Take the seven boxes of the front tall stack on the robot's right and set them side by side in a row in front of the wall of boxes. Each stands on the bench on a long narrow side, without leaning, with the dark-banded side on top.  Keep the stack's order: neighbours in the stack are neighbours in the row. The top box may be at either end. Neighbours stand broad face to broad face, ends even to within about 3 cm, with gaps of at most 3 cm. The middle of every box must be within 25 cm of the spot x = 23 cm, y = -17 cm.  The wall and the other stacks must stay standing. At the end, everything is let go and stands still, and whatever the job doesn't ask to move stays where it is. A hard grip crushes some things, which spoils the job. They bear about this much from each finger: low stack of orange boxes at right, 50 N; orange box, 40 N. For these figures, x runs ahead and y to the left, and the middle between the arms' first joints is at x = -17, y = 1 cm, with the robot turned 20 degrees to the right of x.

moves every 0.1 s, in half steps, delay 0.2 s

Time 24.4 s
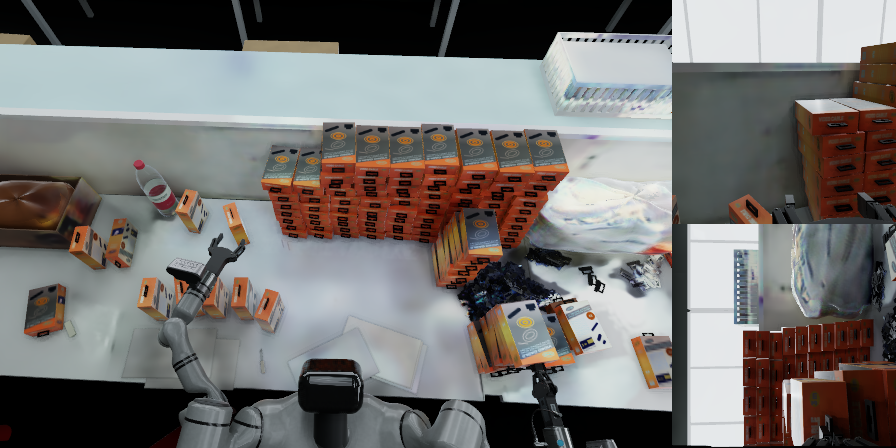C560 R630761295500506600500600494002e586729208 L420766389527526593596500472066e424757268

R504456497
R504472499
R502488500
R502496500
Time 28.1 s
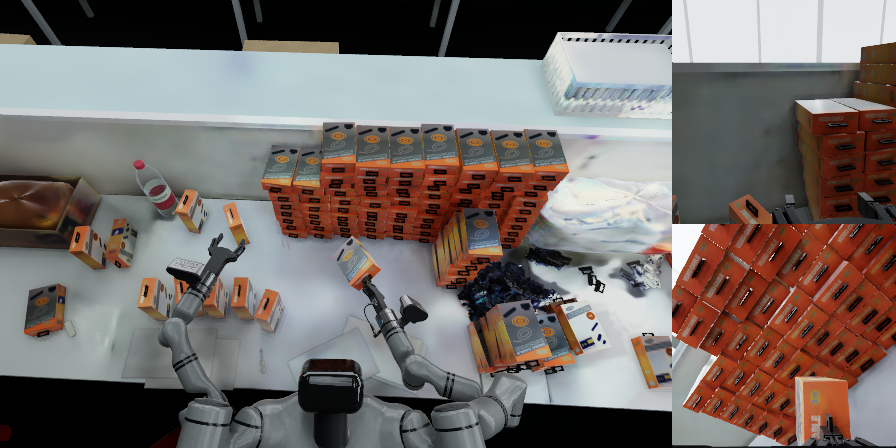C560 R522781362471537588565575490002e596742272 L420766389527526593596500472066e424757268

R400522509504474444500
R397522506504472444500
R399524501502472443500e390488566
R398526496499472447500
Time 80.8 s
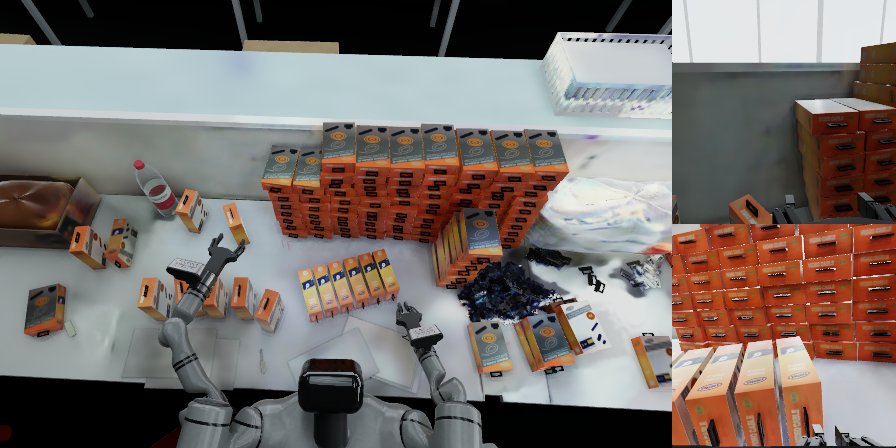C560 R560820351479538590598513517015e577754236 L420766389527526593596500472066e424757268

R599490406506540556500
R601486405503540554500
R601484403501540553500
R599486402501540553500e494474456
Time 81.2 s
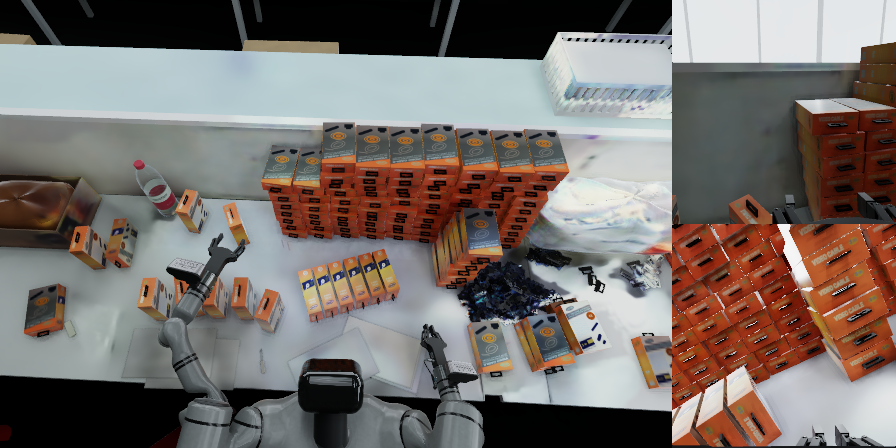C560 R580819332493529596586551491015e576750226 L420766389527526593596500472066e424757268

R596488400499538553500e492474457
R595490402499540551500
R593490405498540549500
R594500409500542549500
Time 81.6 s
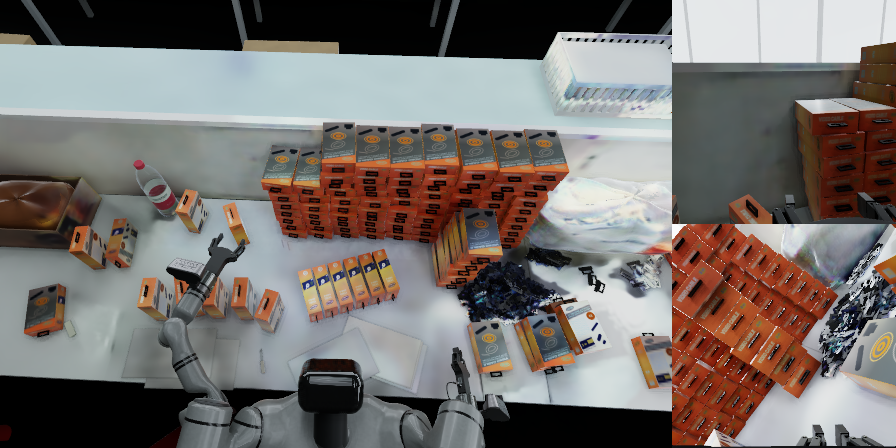C560 R600817312509529595553580470015e575745218 L420766389527526593596500472066e424757268

R592508413500542549500
R578526436500542545500
R569540453499540541500
R545546478497528531500
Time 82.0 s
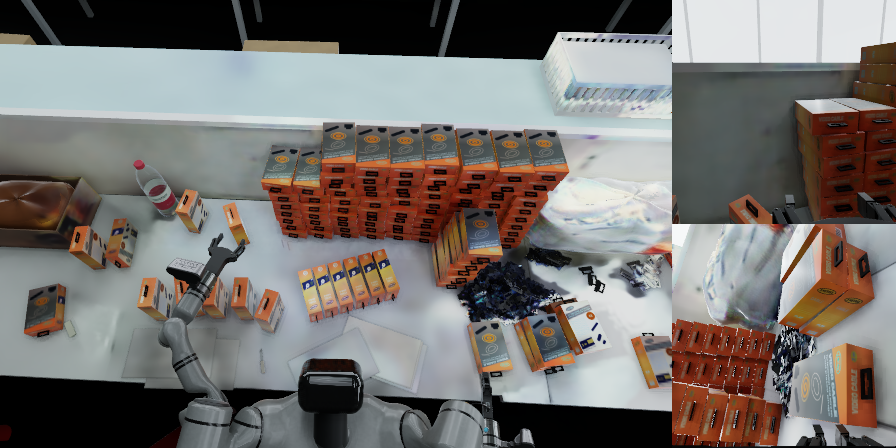C560 R618818294526536590510591460015e577740213 L420766389527526593596500472066e424757268

R526542497498518521500
R509522507500508510500e494514513
R501506506
R495500505
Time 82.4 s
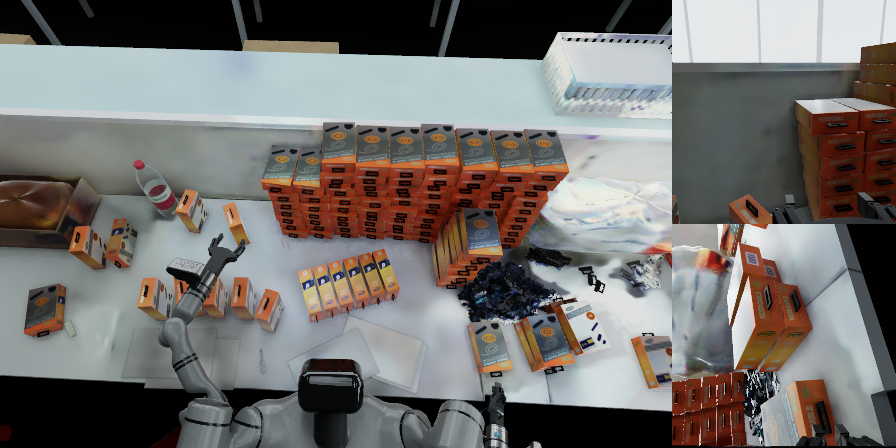C560 R627826289534544583485590459015e578741215 L420766389527526593596500472066e424757268

hold
hold
hold
R503510516
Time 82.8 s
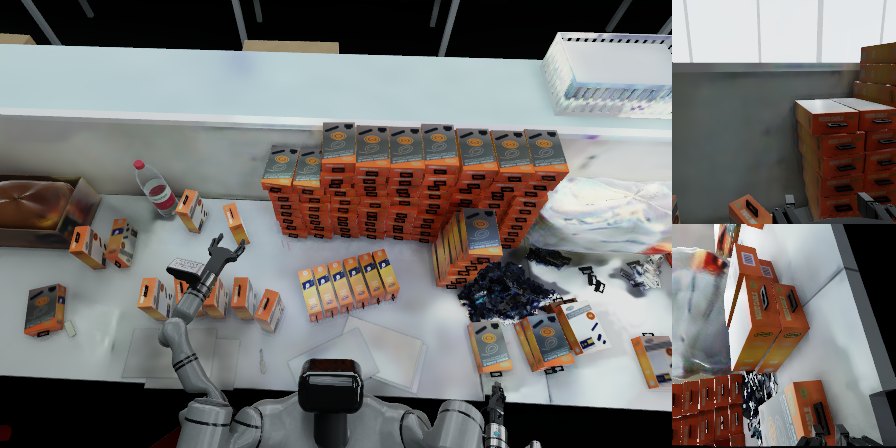C560 R627827289534544583484590459015e577743215 L420766389527526593596500472066e424757268

R507518529500502502500
R510522543
R514522546
R512518536
R507510531
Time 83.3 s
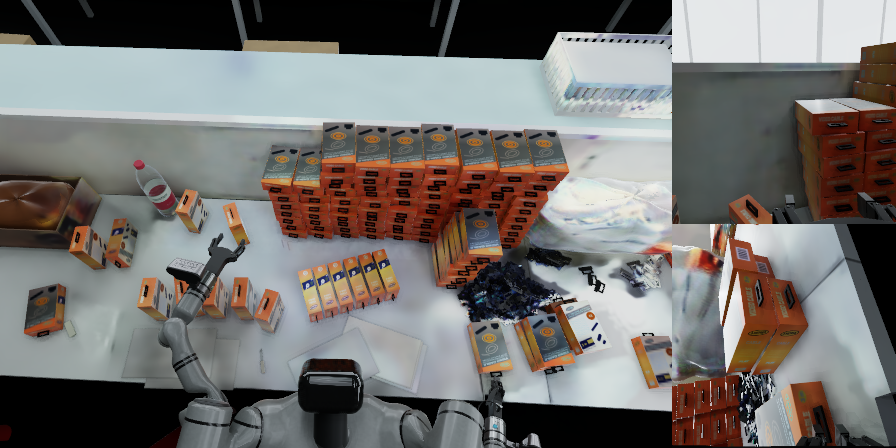C560 R629831295535545583483589459015e578745220 L420766389527526593596500472066e424757268

R503504518502500502494
R500500514502500502494
R500500512502500500492
R500500512500500500493
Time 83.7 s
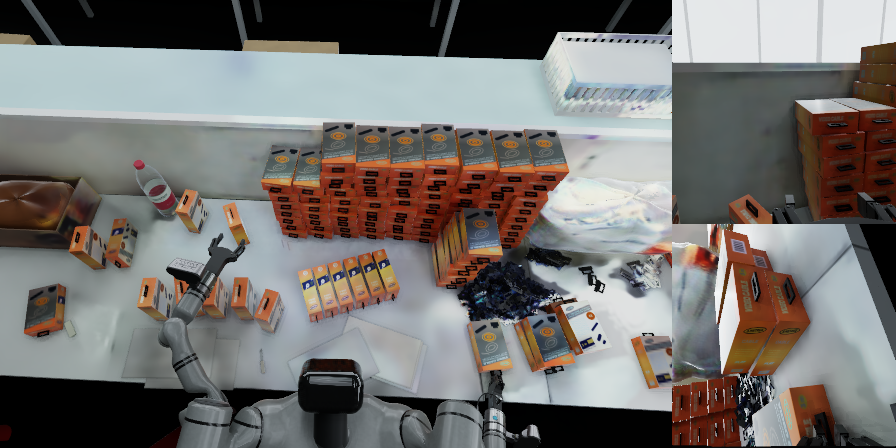C560 R630833299534544583483590459012e580748225 L420766389527526593596500472066e424757268

R499480508506500497494
R500462502511500494495
R502440498519502493495
R502426498525502492500
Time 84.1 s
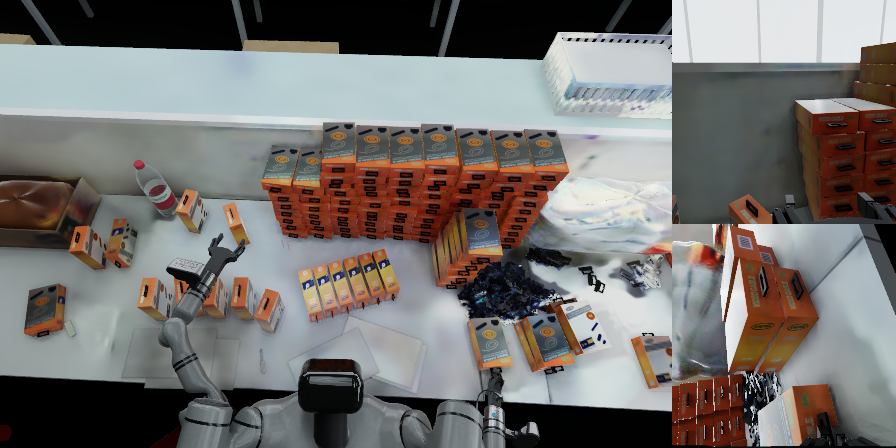C560 R630830301535541584484591462006e580748225 L420766389527526593596500472066e424757268

R502436498521502492500
R501454496515500493500
R500472500510500496500
R500488502
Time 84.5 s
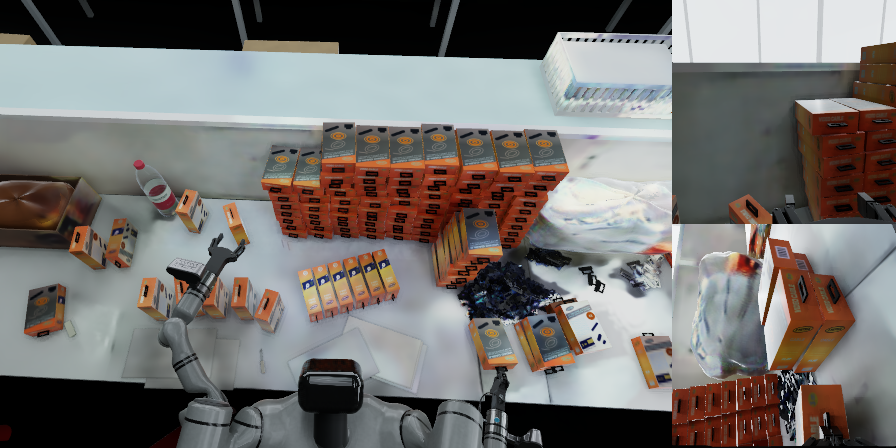C560 R630818301537528589489596475002e578748223 L420766389527526593596500472066e424757268

R501496504
R502496502
R501494504
R501494504
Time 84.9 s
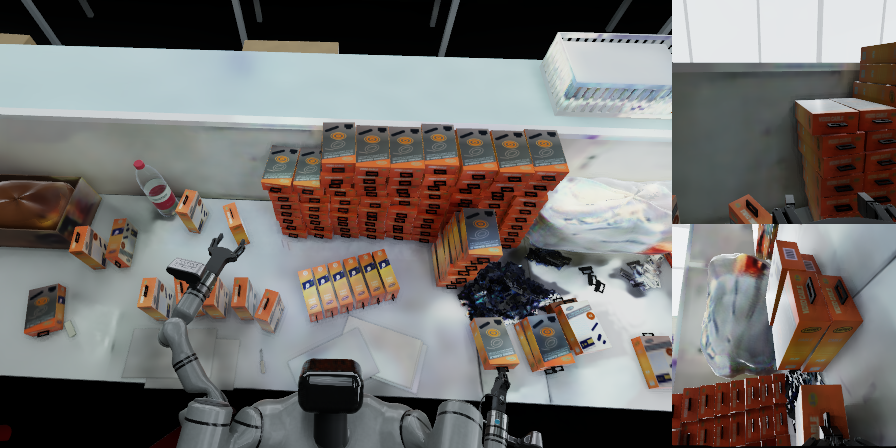C560 R630817300537526589490597477002e577748223 L420766389527526593596500472066e424757268

R500496502
hold
hold
hold
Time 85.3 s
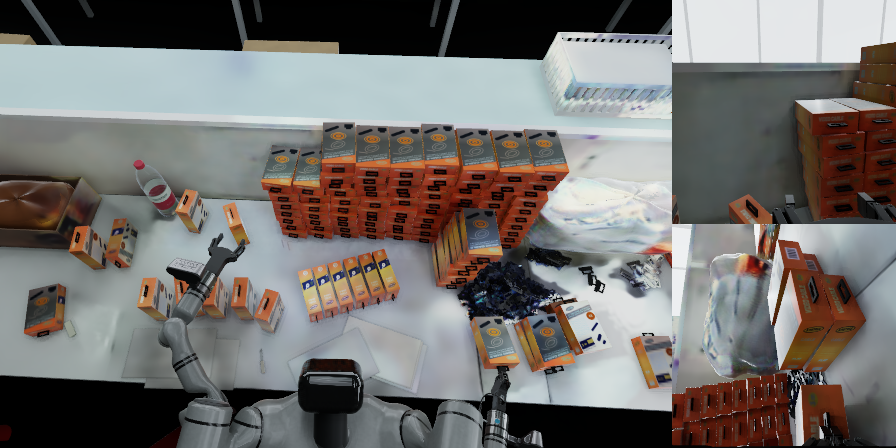C560 R630816301537525589490597477001e577748223 L420766389527526593596500472066e424757268

hold
R480490500501492492499
R457480497502486486499
R423468501504476475499
R401460505504468465500
R386450522507464458500
R386446532510464454500
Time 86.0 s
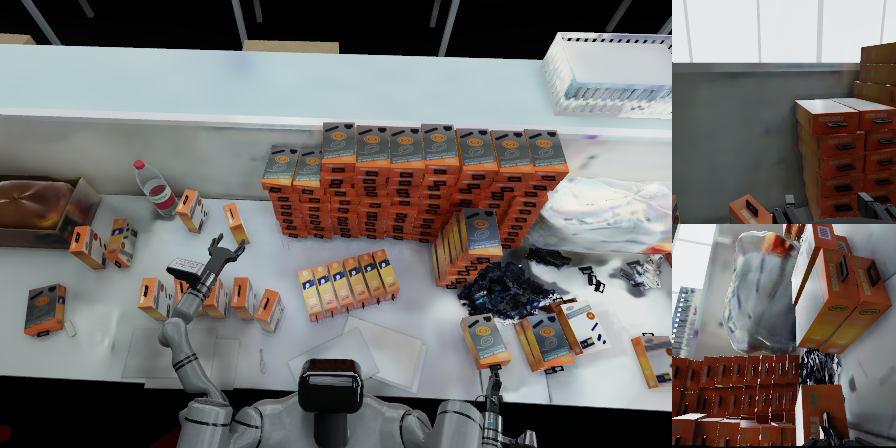C560 R620810301529518594508597479001e575747221 L420766389527526593596500472066e424757268

R389442552514468453500
R398444565516474451500
R409446581515478449500
R419452591515482449500
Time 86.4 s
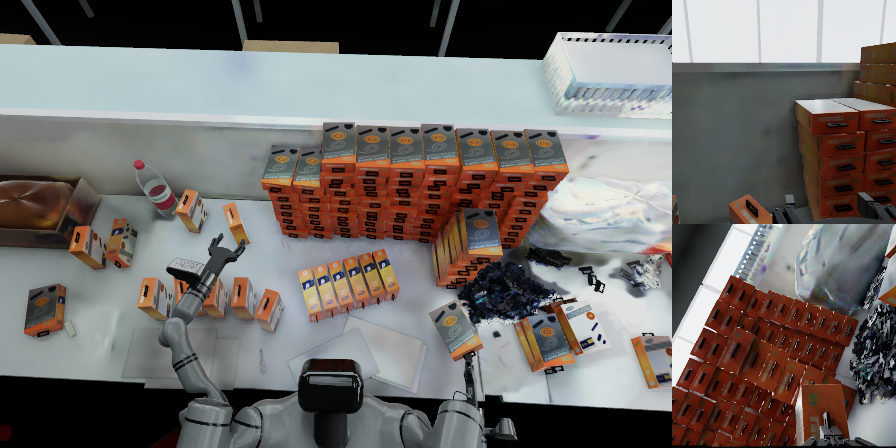C560 R598799310510504599546589492001e572748219 L420766389527526593596500472066e424757268

R431454603515488447500
R436458611513492445500e478526534
R444468619506492444500
R449478625504494442500
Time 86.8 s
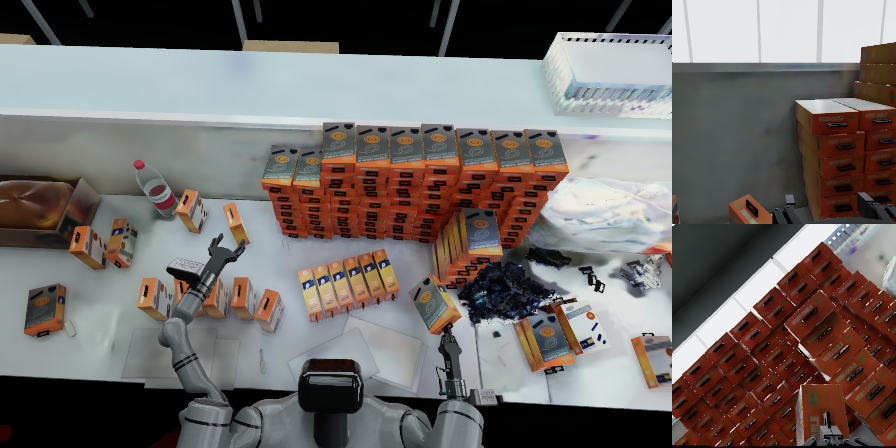C560 R583789329498492600577563507001e569751224 L420766389527526593596500472066e424757268

R455498624498490441500
R455514624490486443500
R454540610485478448500
R454558595482474454500
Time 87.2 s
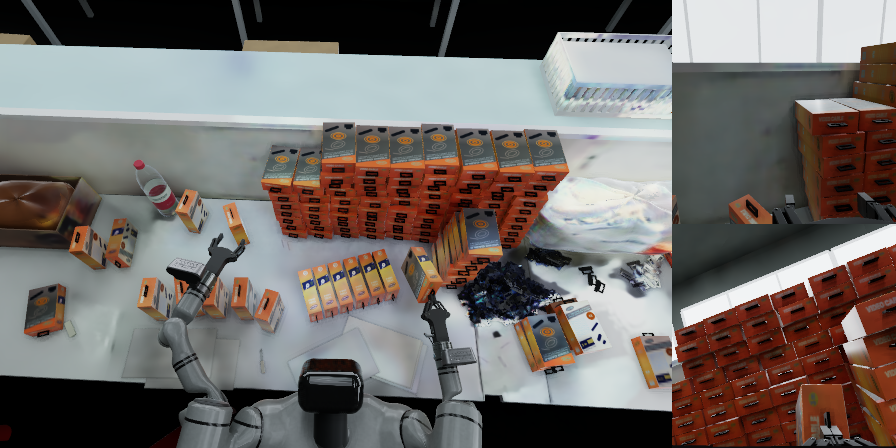C560 R574787353489495599596526512001e569756234 L420766389527526593596500472066e424757268

R459568568484480468500
R460560550491486483500
R475556519495492493500
R484544499498496498500
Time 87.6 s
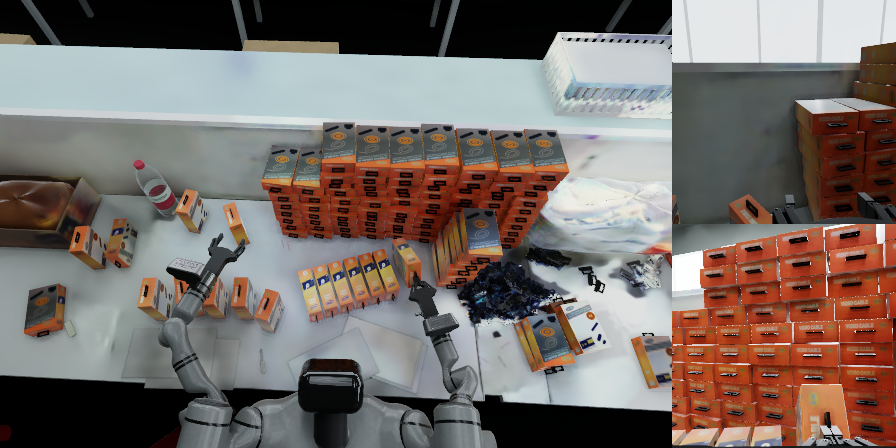C560 R566799370476510596597501524001e576757248 L420766389527526593596500472066e424757268

R498544476489500498499
R506546464481500495499
R512566455474498492499
R517574456472500491499
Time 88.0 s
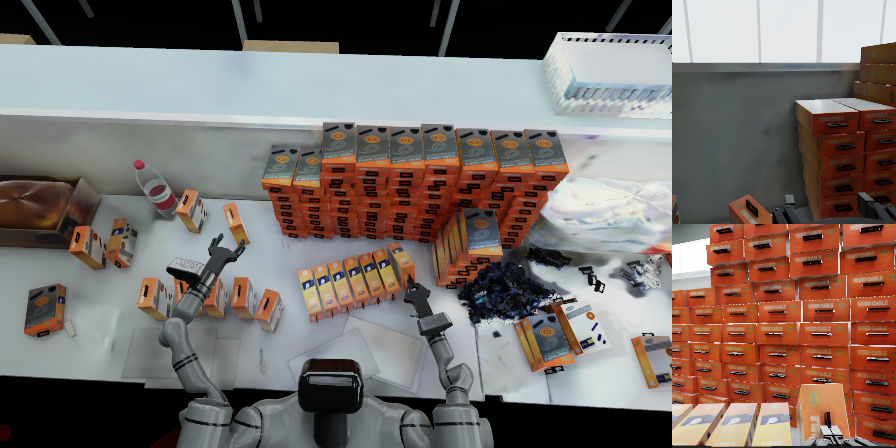C560 R563807370474515595596501526002e575757253 L420766389527526593596500472066e424757268

R509574480474500490499
R501570504476500490499
R498556514481500493499
R498540513487500494499
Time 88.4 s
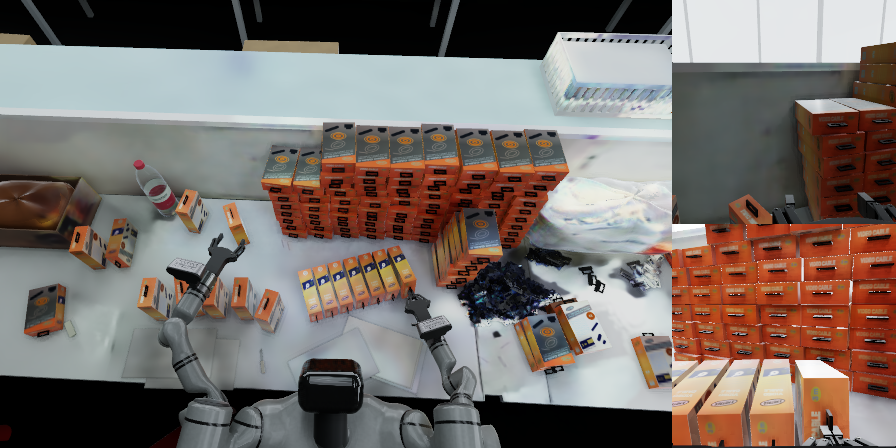C560 R564819365475531591596501526002e578756250 L420766389527526593596500472066e424757268

R501526506491500495499
R502514500
R503508495
R503506495
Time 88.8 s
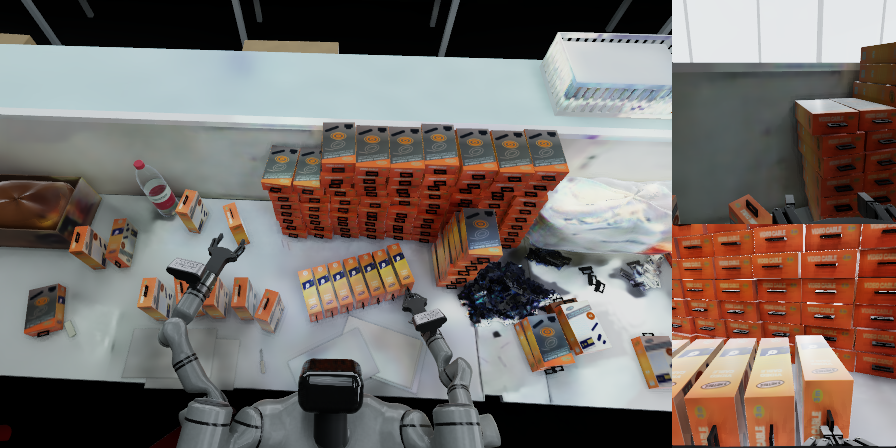C560 R564825367475539589596501526002e578756254 L420766389527526593596500472066e424757268

R503506495
R504506497
R504506497
R502506498
R502504498
hold
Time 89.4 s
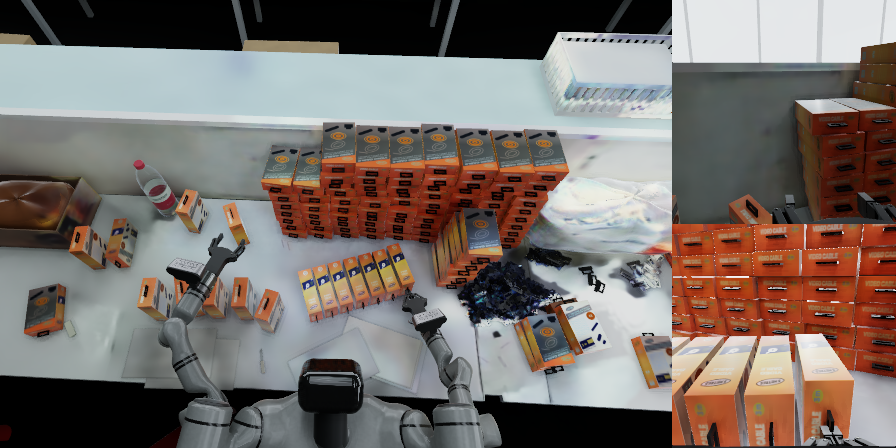C560 R564825367475539589596500526002e579756254 L420766389527526593596500472066e424757268

hold
hold
R502500500500500500515
R502500500500500500515
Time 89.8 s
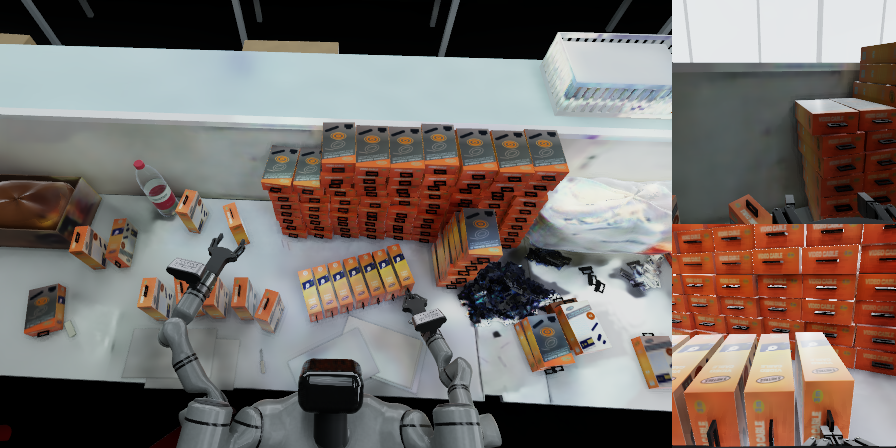C560 R564826367476540588596500526001e579756254 L420766389527526593596500472066e424757268

R503490491496500499512
R504480485491500497500
R512460474491500495500
R518450466489500494500
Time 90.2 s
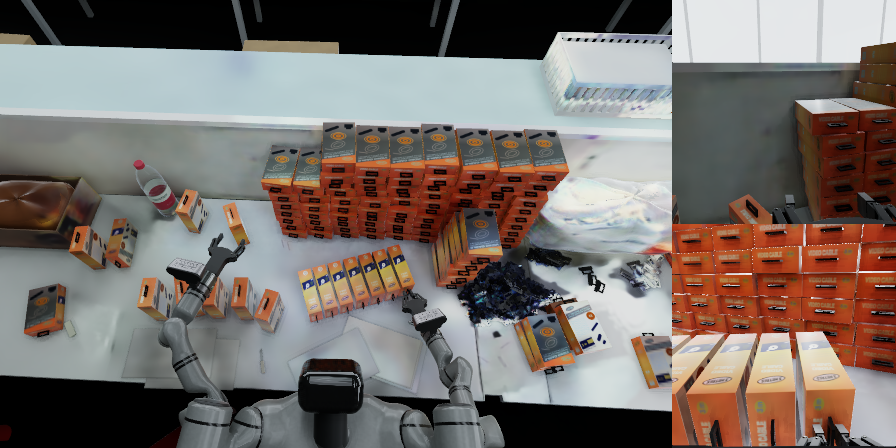C560 R563824366476542587596501526015e581755252 L420766389527526593596500472066e424757268

R523436457488498492500
R528426452490500492500
R528426452493500493500
R524430453493500495500
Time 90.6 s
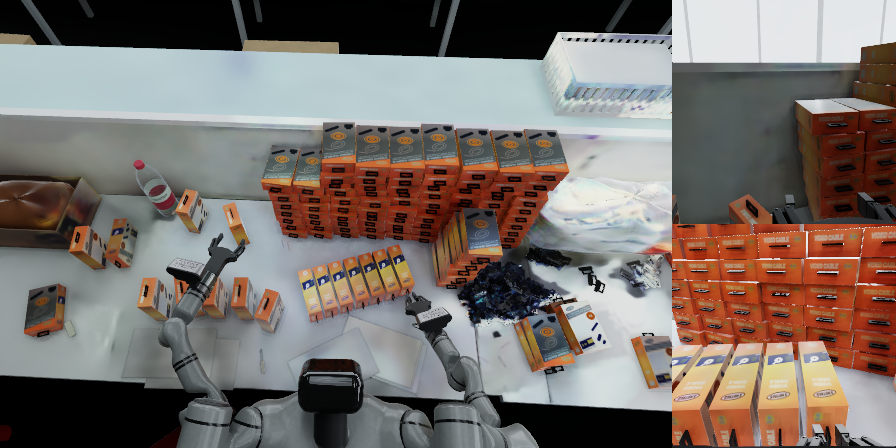C560 R565813359476549584596501527015e596745245 L420766389527526593596500472066e424757268

R520446464493500497500
R516462473
R510482486
R503494495
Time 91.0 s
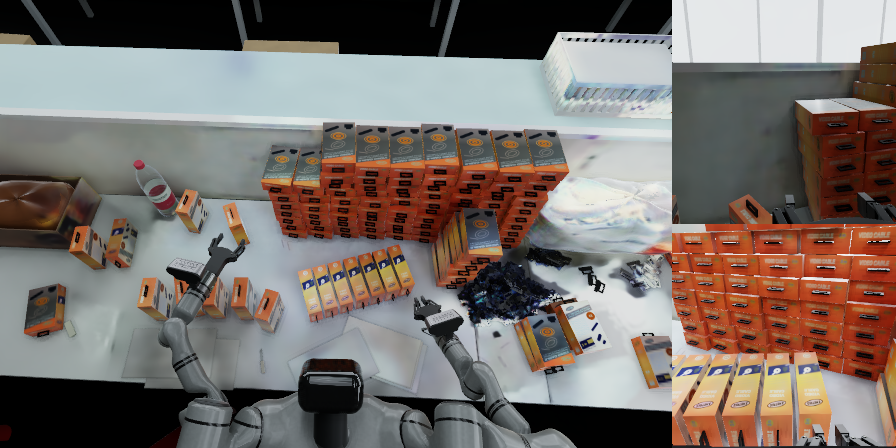C560 R568800351477553582596500527015e608731241 L420766389527526593596500472066e424757268

hold
hold
hold
hold
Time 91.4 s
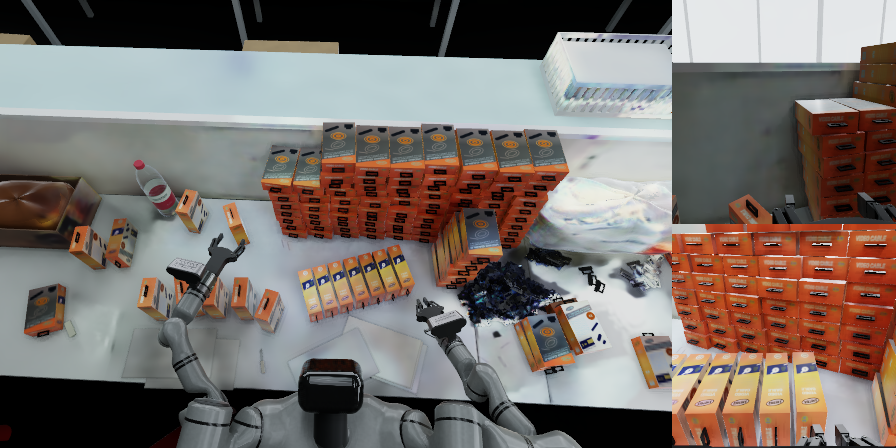C560 R569799350477553582596500527015e609728240 L420766389527526593596500472066e424757268

hold
hold
hold
hold
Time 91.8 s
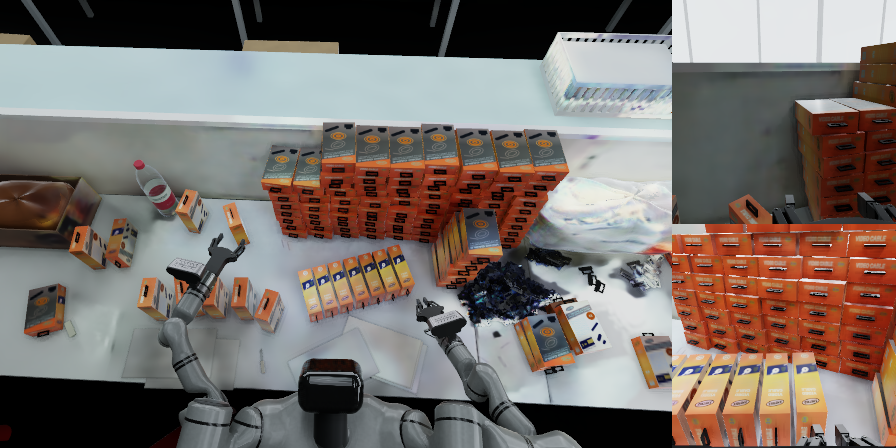C560 R569799350477553582596500527015e609728240 L420766389527526593596500472066e424757268

hold
hold
hold
hold
